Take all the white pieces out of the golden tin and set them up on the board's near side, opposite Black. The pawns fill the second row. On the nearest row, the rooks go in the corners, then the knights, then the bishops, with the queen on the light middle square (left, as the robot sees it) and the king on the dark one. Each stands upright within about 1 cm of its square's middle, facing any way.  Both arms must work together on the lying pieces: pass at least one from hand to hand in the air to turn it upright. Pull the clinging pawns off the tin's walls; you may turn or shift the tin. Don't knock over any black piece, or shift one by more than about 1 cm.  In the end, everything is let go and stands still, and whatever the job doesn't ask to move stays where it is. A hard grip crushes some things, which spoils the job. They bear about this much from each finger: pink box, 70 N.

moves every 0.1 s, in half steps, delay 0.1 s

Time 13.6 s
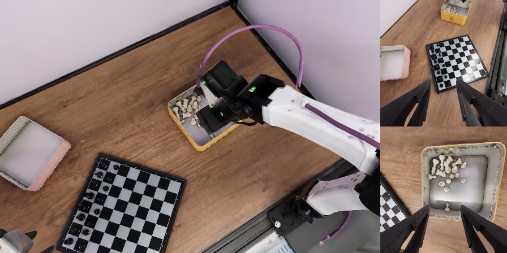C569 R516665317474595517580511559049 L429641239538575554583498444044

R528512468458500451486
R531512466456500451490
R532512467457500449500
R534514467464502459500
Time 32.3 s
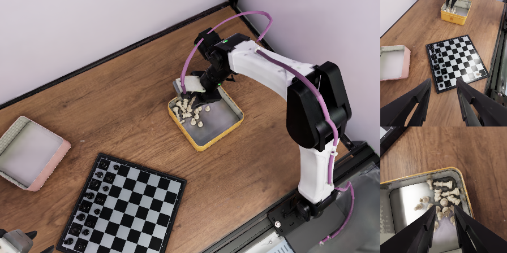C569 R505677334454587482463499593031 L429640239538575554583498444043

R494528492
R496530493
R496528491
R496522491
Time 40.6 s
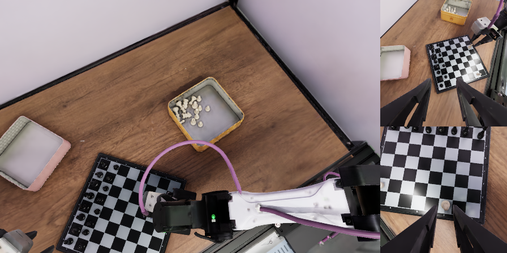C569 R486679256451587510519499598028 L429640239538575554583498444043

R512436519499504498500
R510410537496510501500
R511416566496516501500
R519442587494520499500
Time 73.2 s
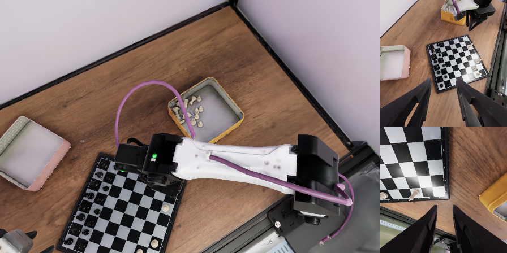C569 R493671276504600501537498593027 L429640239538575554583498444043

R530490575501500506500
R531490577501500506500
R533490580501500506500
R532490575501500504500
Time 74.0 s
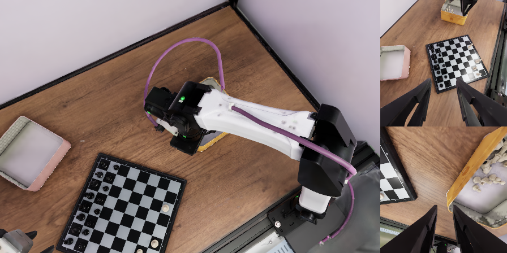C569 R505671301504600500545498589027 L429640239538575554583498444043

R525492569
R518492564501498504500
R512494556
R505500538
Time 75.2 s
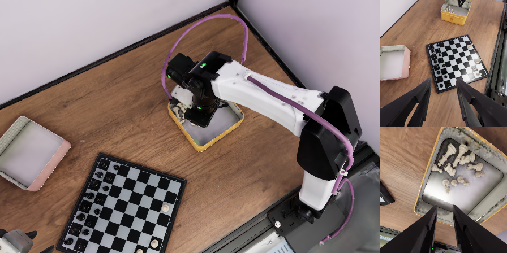C569 R512671319501600502548498588027 L429640239538575554583498444043

R504524509
R501520504
R500520500
R500520500
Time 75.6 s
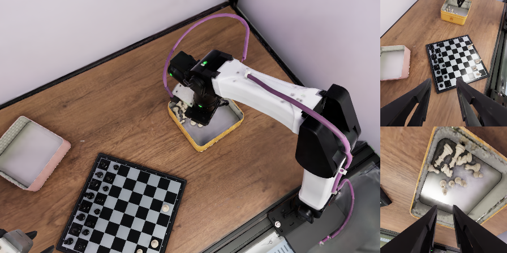C569 R512672320500600502548498588027 L429640239538575554583498444043

R500520500
R500520500
R500518498
R500510498
hold
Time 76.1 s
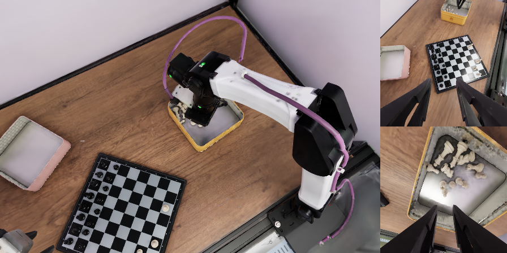C569 R513674320502600501547498588027 L429640239538575554583498444043

hold
hold
R500516500
R500530502
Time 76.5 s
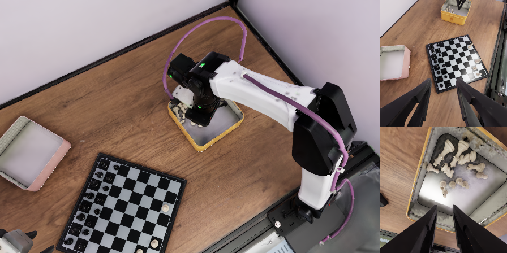C569 R513674320502600501547498588027 L429640239538575554583498444043

R501532502
R499532504
R495528503
R495522503
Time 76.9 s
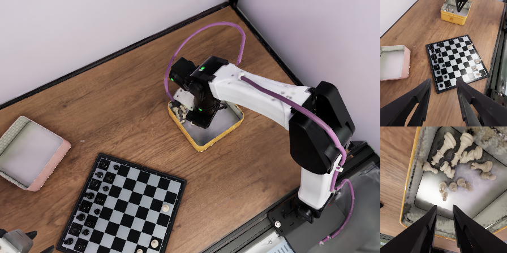C569 R513679320502600500547499588027 L429640239538575554583498444043

R496522501
R496520501
R498518500
R498518500
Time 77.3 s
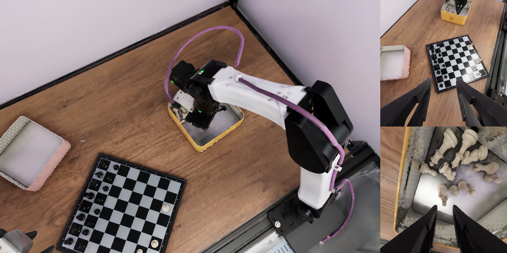C569 R513682321501600501547499588027 L429640239538575554583498444043

R496518499
R496516499
R497512497
R499508498
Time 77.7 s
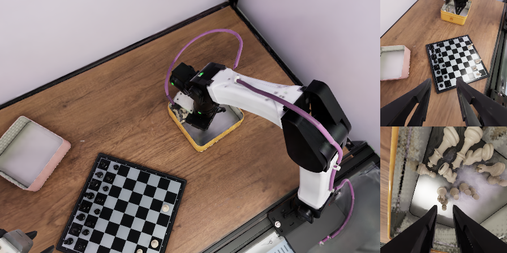C569 R513684321501600501547499588027 L429640239538575554583498444043

R499504498
R499502498
R499502498
R499502496
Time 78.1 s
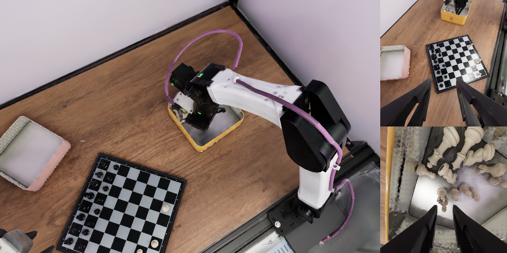C569 R513685321501600501547499588027 L429640239538575554583498444043

R499502496
R499502498
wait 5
R500498500500502500478
R500498500500502500478
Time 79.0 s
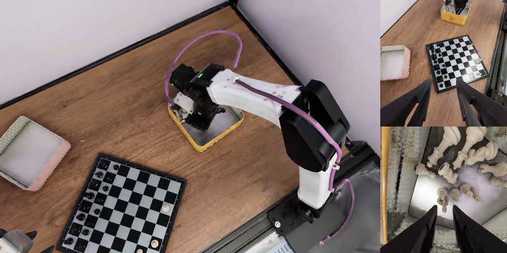C569 R513685321501600501547499588023 L429640239538575554583498444043

R500498500500502500487
hold
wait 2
R500480500
R500460500
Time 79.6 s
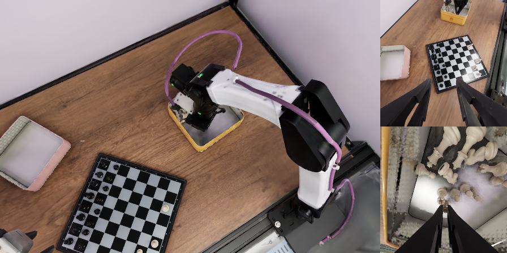C569 R513685321501600500548499588007 L429640239538575554583498444043

R498426501
R497394503
R486384474
R477388439
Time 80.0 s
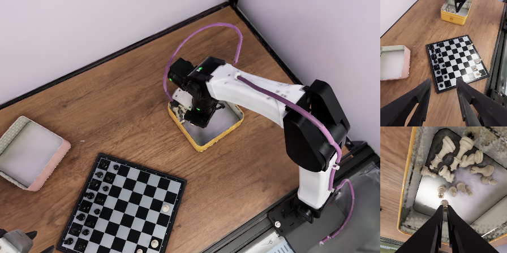C569 R512679322501600500548499588007 L429640239538575554583498444043

R471414411502502500500
R462438399
R466458410501506502500
R470470417501510502500
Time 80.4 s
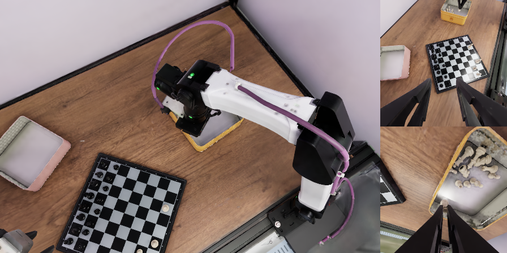C569 R506669310502600500546499589007 L429640239538575554583498444043

R472476419502512500500
R474478418501510502500
R471478413503508503500
R471478415503508503500
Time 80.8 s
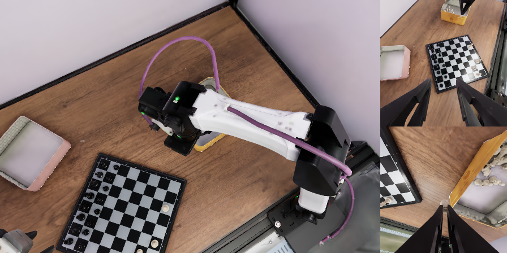C569 R500669297502600500548499588007 L429640239538575554583498444043

R469476421503510503500
R467476420503510503500
R467476422503510505500
R462476425503510505500
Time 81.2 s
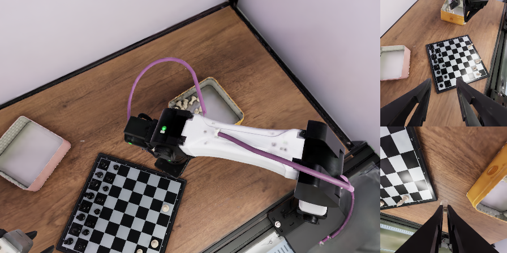C569 R495669284503600500550499587007 L429640239538575554583498444043

R461480423503510505500
R459484423501510502500
R462490423502508500500
R463494421500508498500
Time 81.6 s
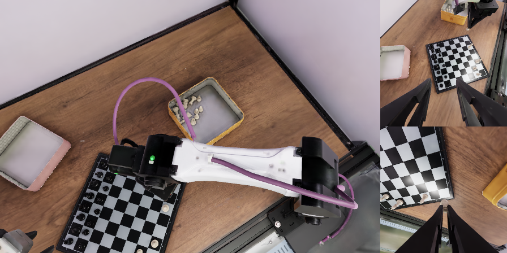C569 R488667272500600501552499586007 L429640239538575554583498444043

R463494421500508498500
R464492424502508499500
R465492422502508499500
R467492420502508499500
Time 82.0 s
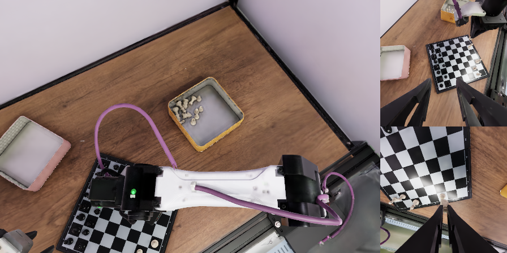C569 R482667259500600501553499585007 L429640239538575554583498444043

R468494425502508499500
R474516436502508499500
R481532450502508499500
R486544464502508499500
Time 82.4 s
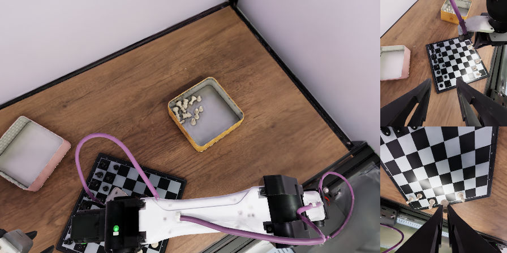C569 R476668247500600501554499584007 L429640239538575554583498444043

R485532476502506500500
R487532487
R491530494
R495532497
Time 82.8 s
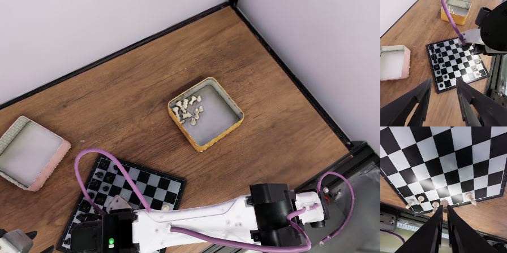C569 R475674244502600501557498582007 L429640239538575554583498444043

R497532497
R495528497
R495522497
R497522497
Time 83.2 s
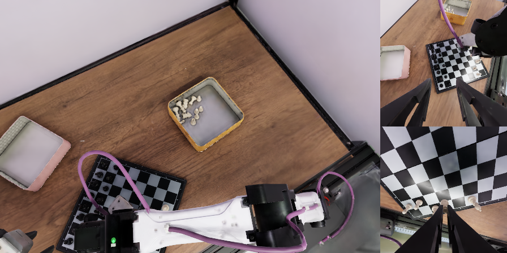C569 R475677244502600501557498582007 L429640239538575554583498444043

R499524498
R499524498
R497520497
R497516497
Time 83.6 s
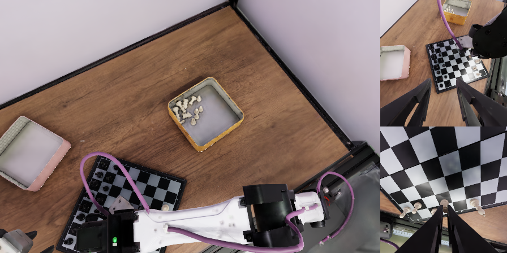C569 R475680244501600501557499582007 L429640239538575554583498444043

R499512498
R500508498
R500506498
R502506499
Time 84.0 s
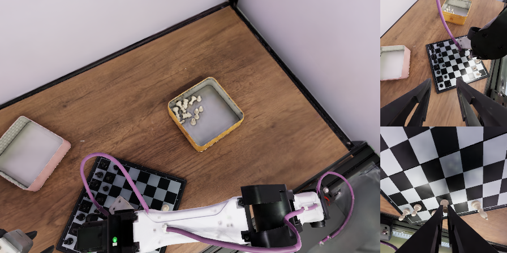C569 R475681244501600501557499582007 L429640239538575554583498444043

R500506498
R502504499
hold
hold
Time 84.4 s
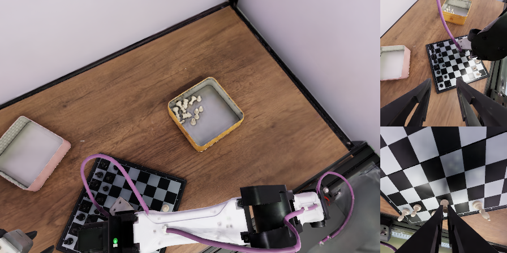C569 R475681243501600501557499582007 L429640239538575554583498444043

hold
hold
R500500502502500500522
R500498502502500500522
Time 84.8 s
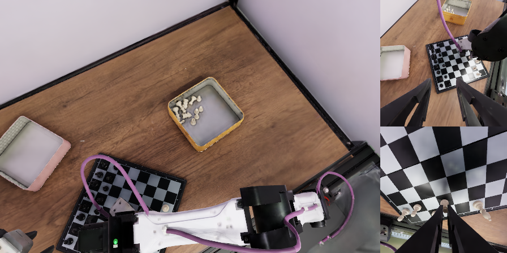C569 R475682243501600501557499582009 L429640239538575554583498444043

R500500502500500500516
hold
hold
hold
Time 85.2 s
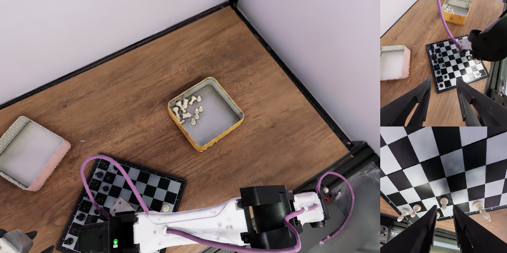C569 R475682243501600501557498582028 L429640239538575554583498444043

R500478500
R500456500
R506430518500506500500
R512406538500512502500
R526422564500522500500
R537434587500528502500
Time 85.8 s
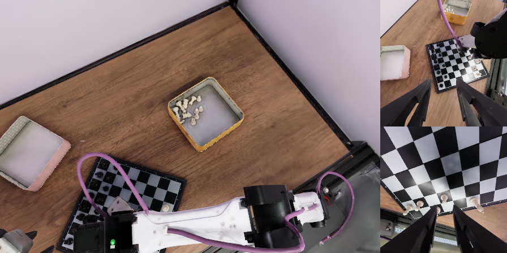C569 R475677244502600501558498581028 L429640239538575554583498444043

R537444597501532504500
R541456596501532504500
R536466591501532506500
R533472586501530506500
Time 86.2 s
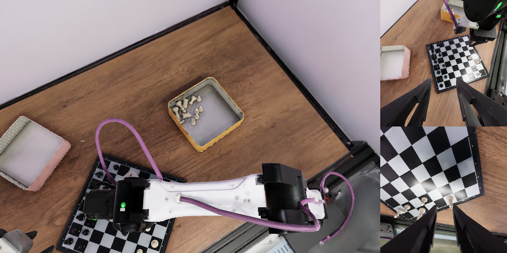C569 R481673258505600501570496571028 L429640239538575554583498444043

R530470589500532508500
R526468590502532511500
R527468588502532511500
R527468588502532511500
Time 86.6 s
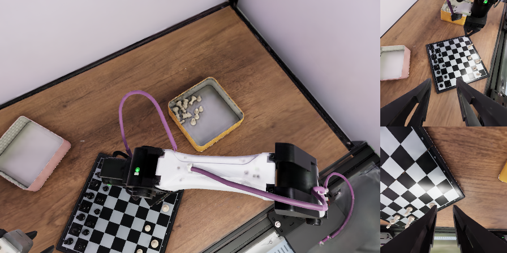C569 R487673272506600500580495559028 L429640239538575554583498444043

R526470590502530511500
R529472589502530511500
R530472589502530509500
R531472587502530509500
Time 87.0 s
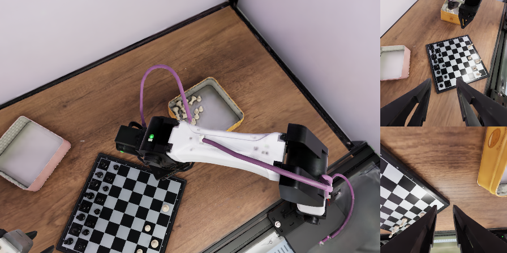C569 R492673285506600499589495546028 L429640239538575554583498444043

R529470585502530509500
R531472587504530509500
R531472587504532509500
R531472587504530509500
